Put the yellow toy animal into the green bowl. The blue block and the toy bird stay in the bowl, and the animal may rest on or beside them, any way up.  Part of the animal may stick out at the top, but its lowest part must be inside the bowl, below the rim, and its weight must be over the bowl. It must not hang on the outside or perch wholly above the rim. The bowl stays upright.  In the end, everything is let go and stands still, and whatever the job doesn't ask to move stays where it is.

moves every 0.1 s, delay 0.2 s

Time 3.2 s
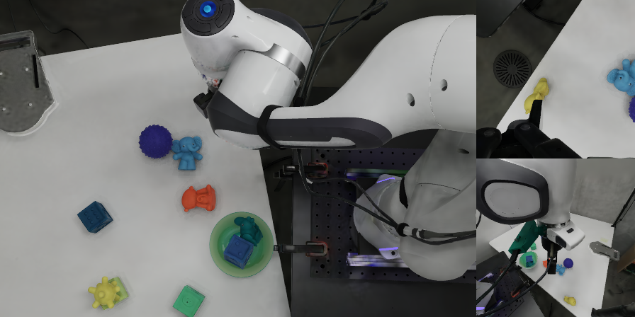C578 R497726329508600502425508434078e583604276

R497528530501511500500
R495529532501512501500
R494533537501514501500
R495527530500511501500
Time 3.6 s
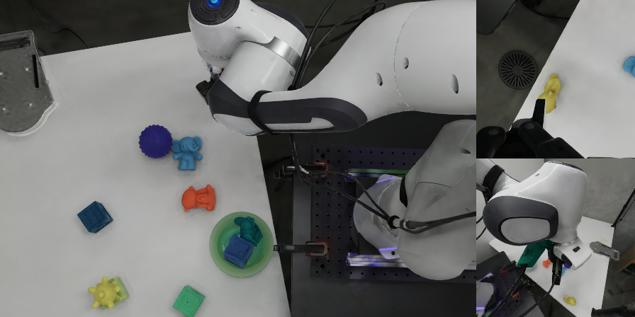C578 R497734337507600502419507442076e576604280

R495530530500511501495
R494532531500512501495
R494536535500514502500
R494529529500511501500
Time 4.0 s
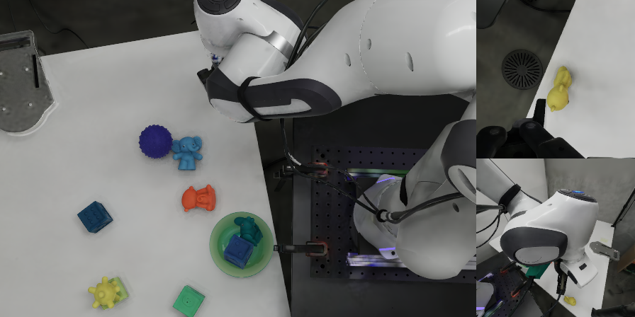C578 R497742344506600502414506450073e568606285

R495532530500511501500
R494534530500512501500
R494539533500513501500
R495531527500510501500
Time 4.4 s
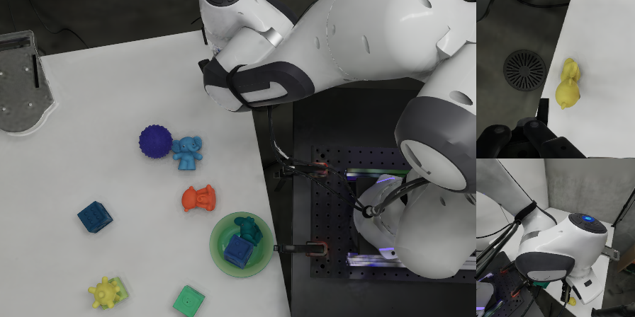C578 R497751351504600501409504460071e559608291

R495535527500510501500
R495538527500510501500
R495540527500511502500
R495535523500508501500
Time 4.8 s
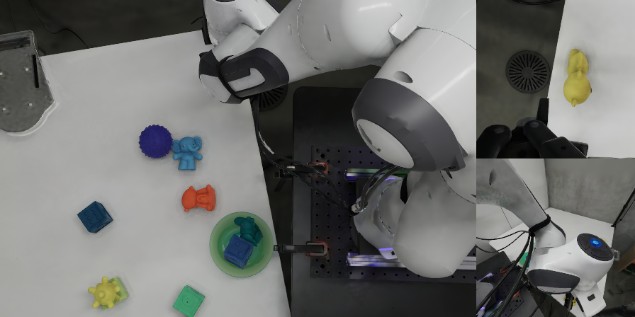C578 R497760358503600500405503470071e551613297

R494533519500507501500
R493529514500506501500
R493526512500506502500
R493523510500505502500
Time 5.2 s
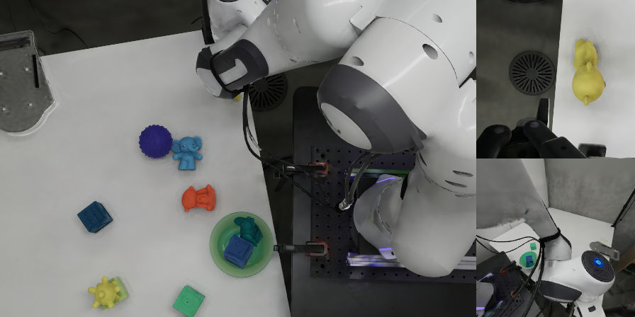C578 R497770363503600500402503479071e544618302

R494520509500505502500
R494517509500504502500
R494515508500503502500
R495513508500503501500
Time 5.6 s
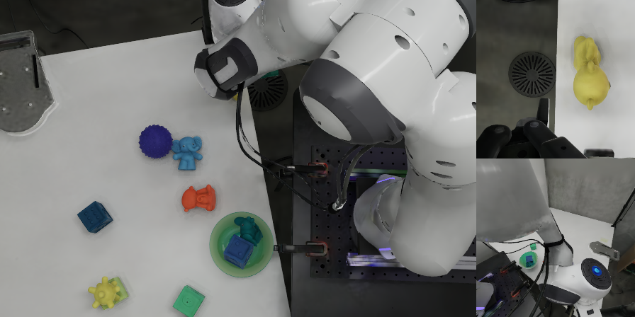C578 R497776364502600500401502484071e540622306

R495513508500503501500
R495512508500503501500
R494510507500503502500
R495507506
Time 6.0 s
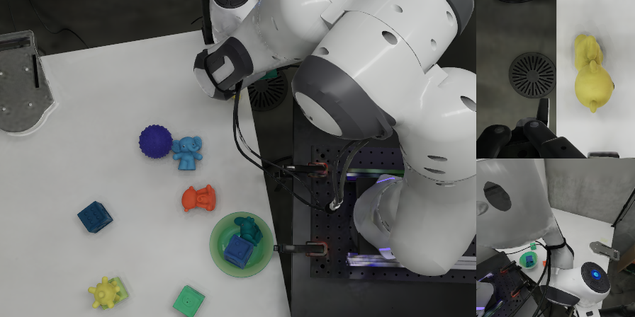C578 R497779365502600500401502487071e538624307

R495505505
R495503505
R495503504
R495502504
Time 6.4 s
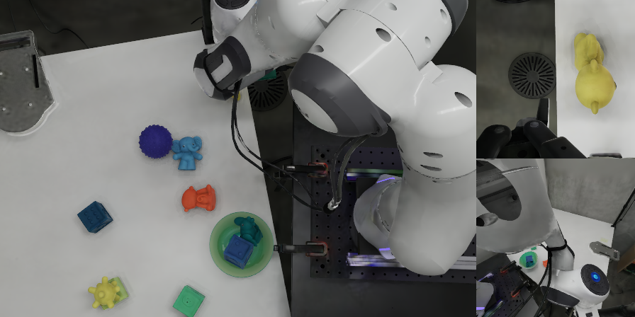C578 R497780366501600500401501488071e538625308

R496503504
R498502503
R499502502
hold
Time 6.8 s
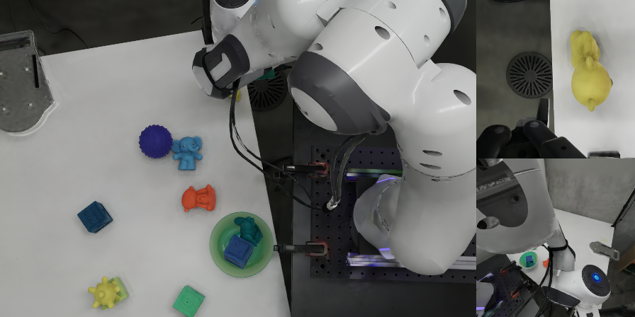C578 R496781366500600500401500489071e537626309

hold
hold
hold
hold
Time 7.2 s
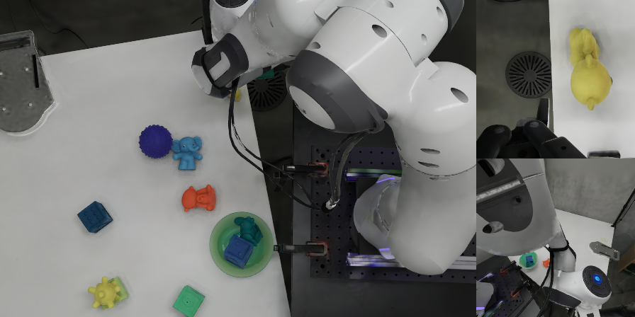C578 R496781367500600500401500489071e537626310

R498510495500494499500
R496519491500490499500
R496520491500490499500
R498523495500493499500
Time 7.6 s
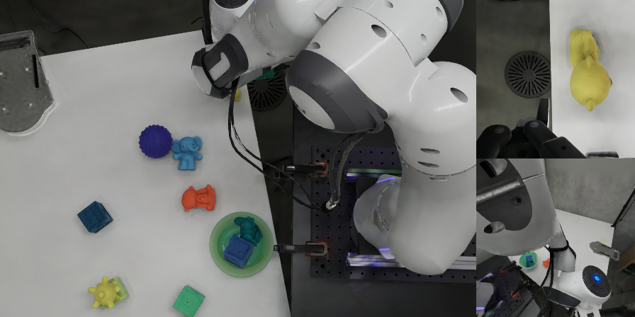C578 R495782366500600500401500487071e537627310

R499523499500496500500
R500521502
R500519503
R500516503
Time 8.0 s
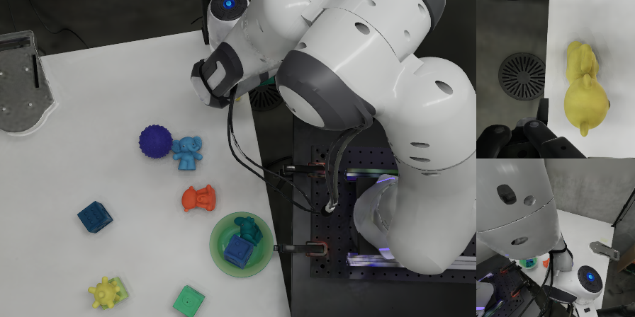C578 R494788364500600500402500480071e534630312

R499513502
R499510501
R499509501
R499509501
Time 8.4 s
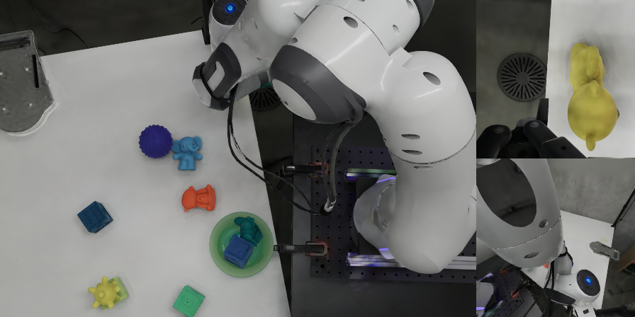C578 R495793364500600500402500479071e533634315

R499508501
R499507501500499500487
R499505501500499500487
R499503501500500500460
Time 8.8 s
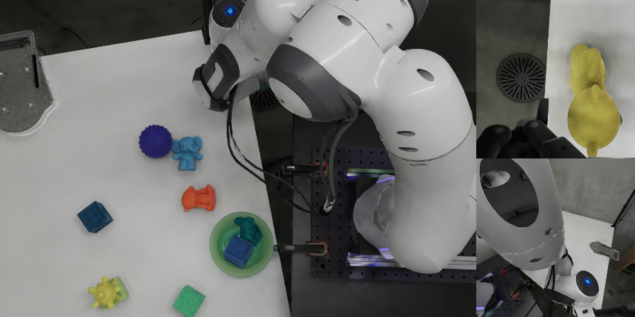C578 R495795364500600500402500479070e532635316

R499501501500500500460
R500500501500500500460
R500500501500500500460
R501501500500500500464
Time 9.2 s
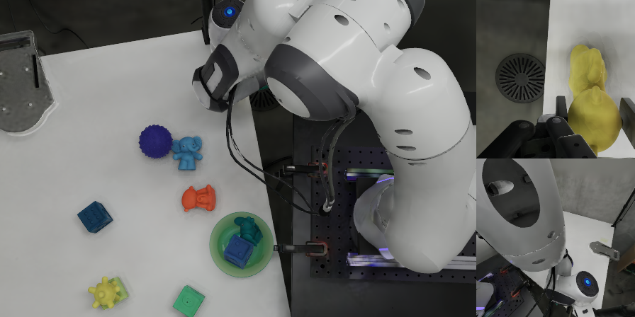C578 R494796364500600500402500479041e531636316

R501501500500500500466
R501501500500500500466
R501501500500500500466
hold
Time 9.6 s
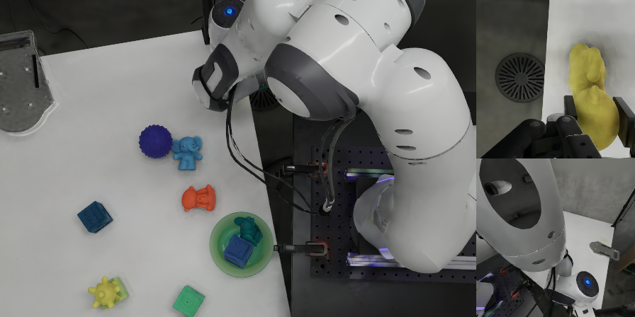C578 R494796364500600500402500479035e532636316

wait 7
R501492500
R500483499
R500465499
R500447498
R502432491500496499490
R504423482499491498490
R505427471499484498490
R507434463499479498490
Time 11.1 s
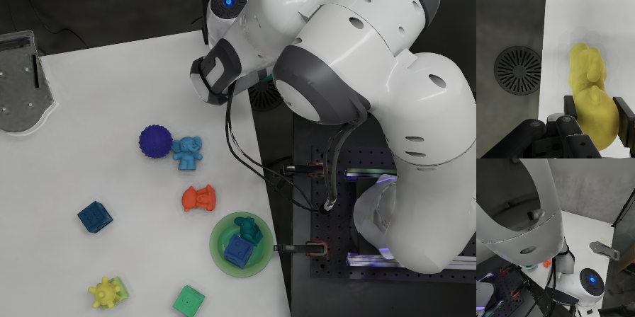C578 R493787366499600501403499477035e535630313

R509447456499475498490
R510456451499474498490
R510466448498473498490
R509473445498473498490
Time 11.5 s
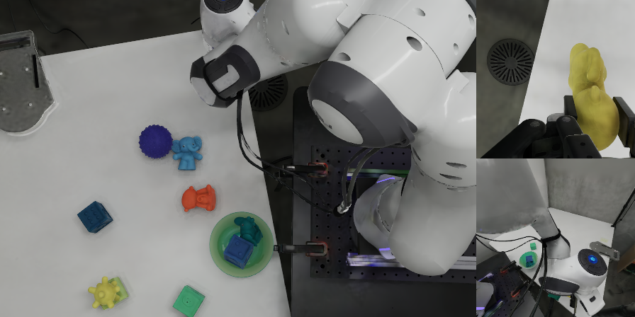C578 R491771359499600502409499458035e543619303

R508479444499472498490
R507483443499472498490
R507486444500472499490
R506487445500473499490
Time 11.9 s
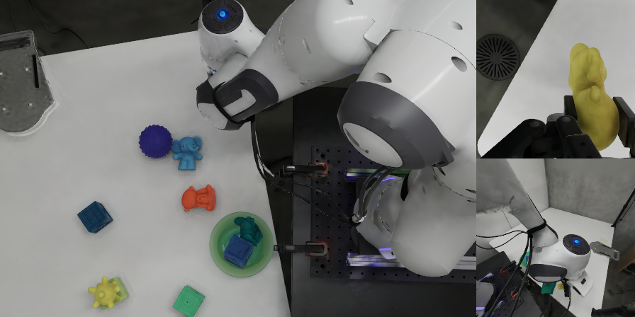C578 R491767345499600500424500435035e548614297

R505488447501473500490
R505488449501472500490
R505489450501472500490
R505489450501472501490
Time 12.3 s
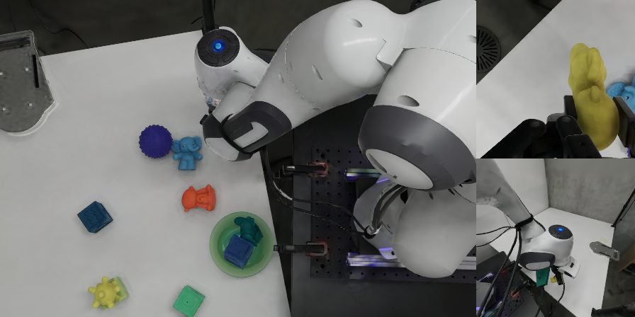C578 R491766330500600499445499416034e551611292

R504489451501472501490
R505489451501472501490
R505490451502472501490
R505490452502473501490
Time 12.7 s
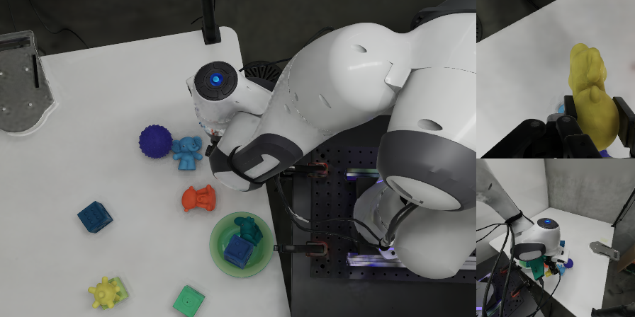C578 R490766315500600499471499404034e553610287

R505490452502473501490
R505490452502472500490
R504491453502472500490
R504491454502472501490
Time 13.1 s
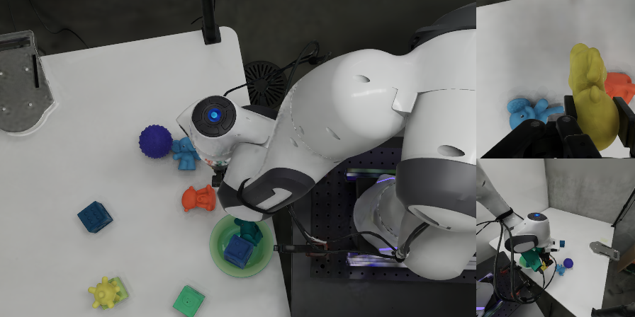C578 R490765301500600499498499400034e554609283

R504492454501472501490
R505492455501472501490
R505493455501473501490
R504494455501473501490
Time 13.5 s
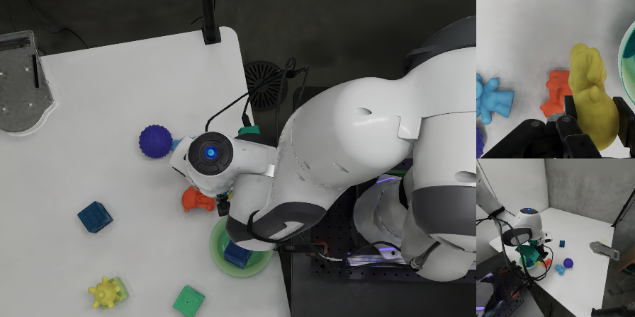C578 R489765286501600499526498403034e555608279

R505494469502481501490
R504496473502483501490
R504497477502484501490
R504499477502483501490
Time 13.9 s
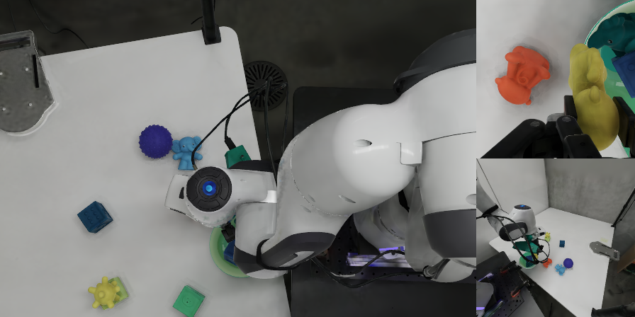C578 R489765273501600498549498413034e555608276

R504499483501488501490
R504502486501489500490
R504504489501490500490
R503506489501491500490
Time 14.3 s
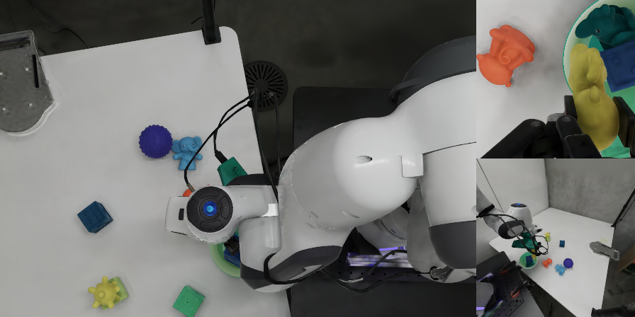C578 R489765267500600499561499421034e554608274

R503506489501492500490
R502505490501492500490
R501505491501493500490
R500504491501493500490
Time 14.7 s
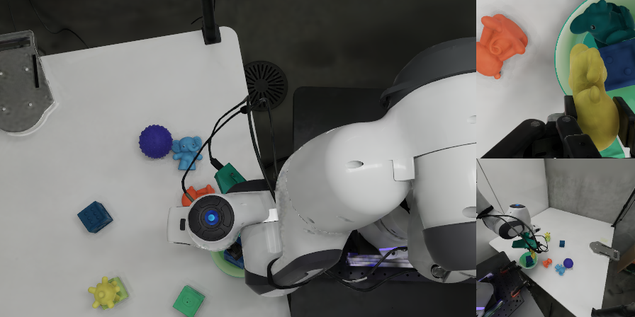C578 R490767264500600499567499426034e553609274

R499504492501494500490
R498502494501495500490
R498501496501497501490
R498499498
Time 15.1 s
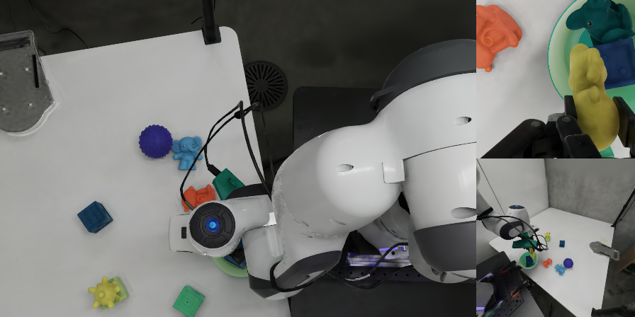C578 R490769261500600499571499430034e551609274

hold
hold
hold
hold
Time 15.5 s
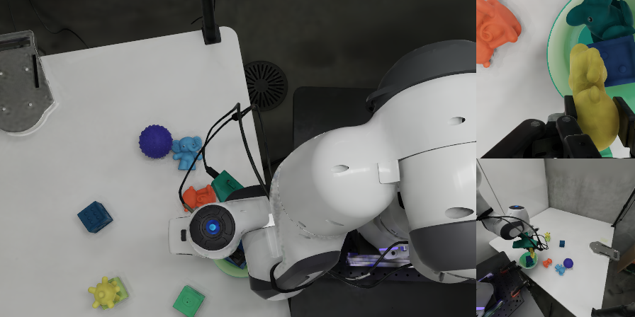C578 R490769261500600499572499431034e550610274

R500498501
R500498502
R500498501
hold
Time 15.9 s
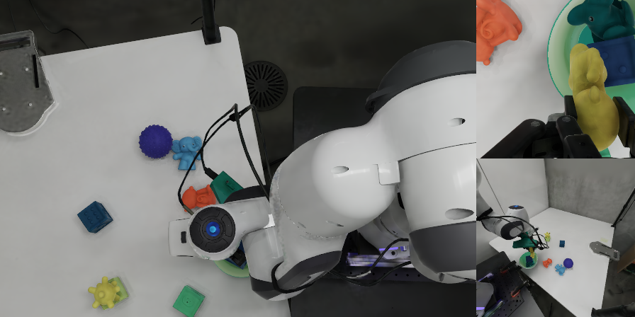C578 R490769261500600499574500432034e550610274

hold
hold
hold
hold
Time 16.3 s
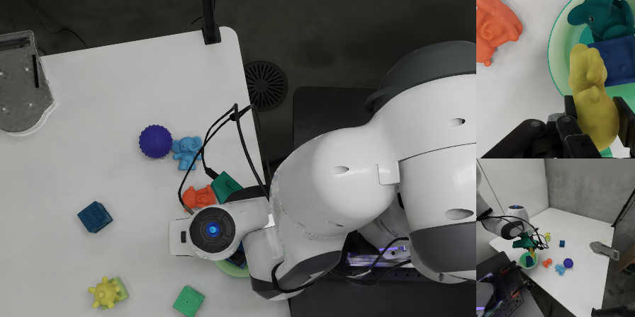C578 R490769261500600499573500431034e550610274

hold
R502500501
R502500501
R503500501
R503511505500496499490
R503520508500493499490
R503526509500492499490
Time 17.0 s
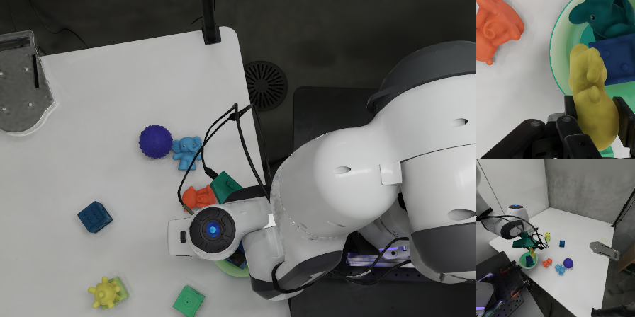C578 R489768261499600500573500432034e550610274

R501530504499494499490
R499529499498496500490
R497526496
R494523495
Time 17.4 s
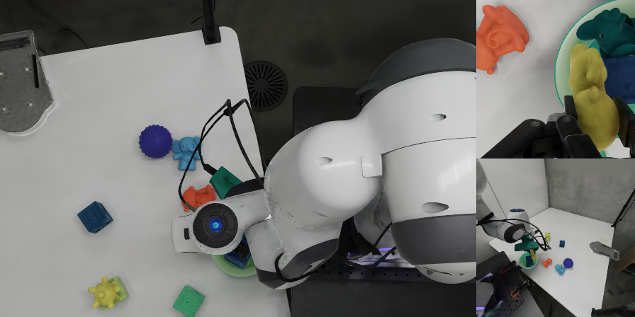C578 R491773264500600501578501437034e546611275

R494520496
R493519497
R493518497
R494518497
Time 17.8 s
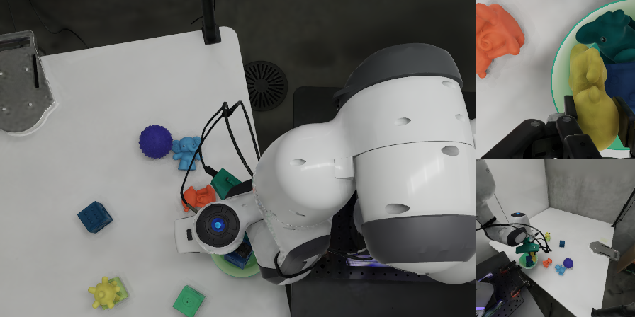C578 R492777264500600501579500438034e541614275

R494515497
R494513497
R494510497
R494509497
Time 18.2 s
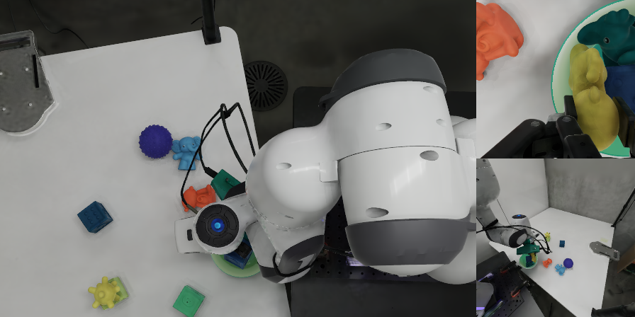C578 R492780264500600501579500438034e538616275

R495508497
R495508497
R496508497
R497506498
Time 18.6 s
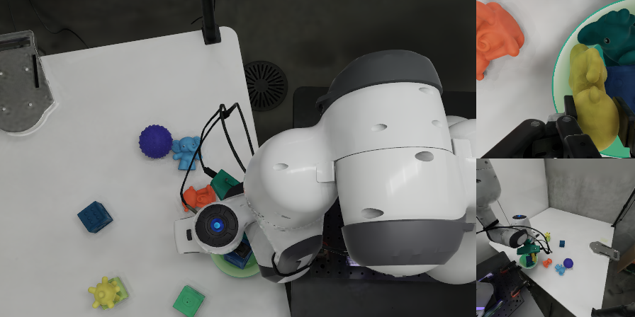C578 R491781264500600500579500438034e537616274

R499504498
R500502499
hold
R502501499
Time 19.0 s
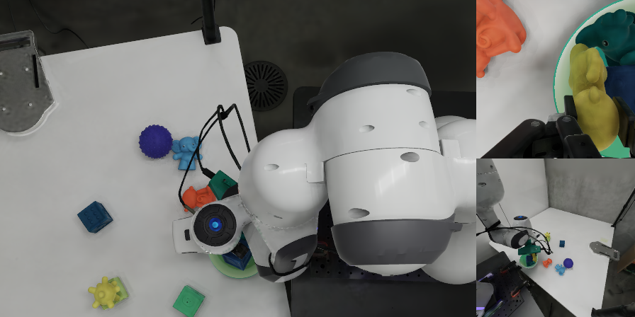C578 R490782263499600500578500438034e535618275

R502501499
R502501499
R502501499
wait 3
R501500500500500499524
R501500500500500499524
R501500500500500499524
R500499500500500500517
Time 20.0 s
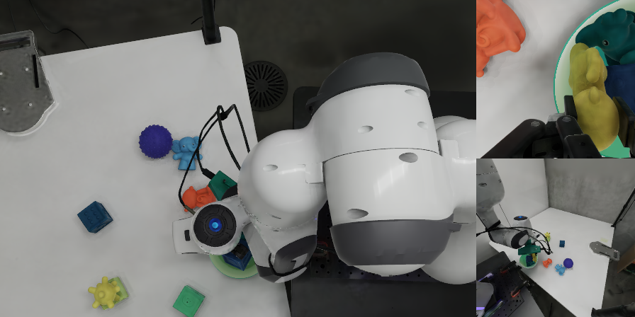C578 R490782263500600499578500438038e534618275

R497496501500500501507
R495495502
R496495502
R497495502
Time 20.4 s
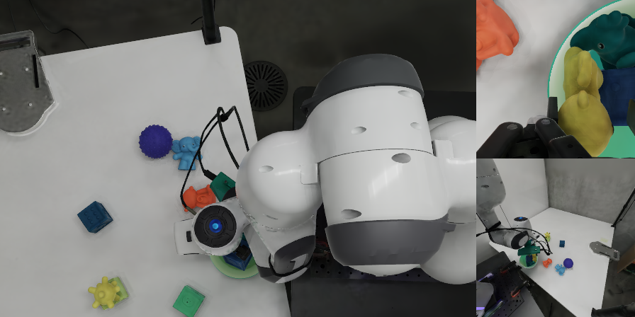C578 R491784263501600499579499438058e534619275

R499495502
R500496502
R501496502
R502497501
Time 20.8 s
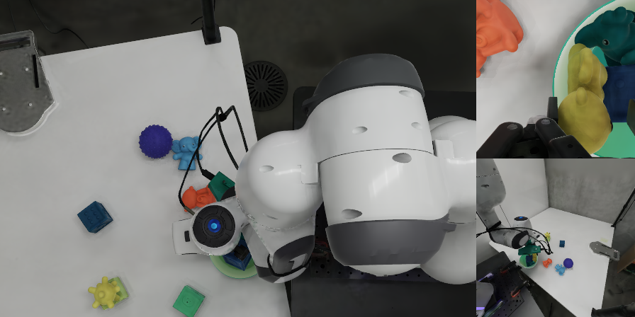C578 R490783263500600499579500438058e534619275

R503489501
R504481500
R504464501
R505450503
